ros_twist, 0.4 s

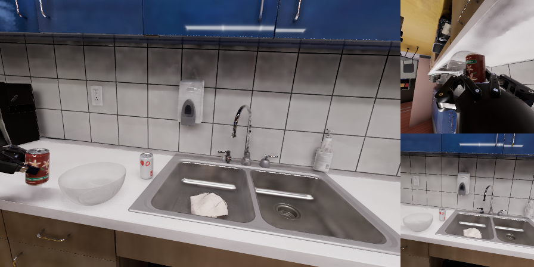R 483 216 121, 48 -71 -52, 83 56 0, 58. Camera 27 -340 384, 97 11 -23, 13 -99 6

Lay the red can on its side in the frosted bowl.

twist: {linear: {x: 0.000, y: -0.001, z: 0.003}, angular: {x: 0.06, y: 0.03, z: -0.02}}
gripper: {position: 0.018}
